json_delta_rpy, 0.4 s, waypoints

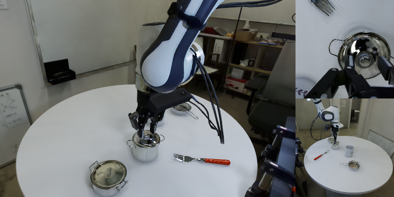R 549 122 93, 0 0 -100, 24 97 0, 45. Camera 241 534 488, 54 -71 -46, -78 -62 5

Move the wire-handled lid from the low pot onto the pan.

{"arm": {"position": {"x": -3.6, "y": 68.5, "z": 39.7}, "rotation": {"roll": 0.1, "pitch": -0.1, "yaw": -14.6}, "grip": 0.42}}
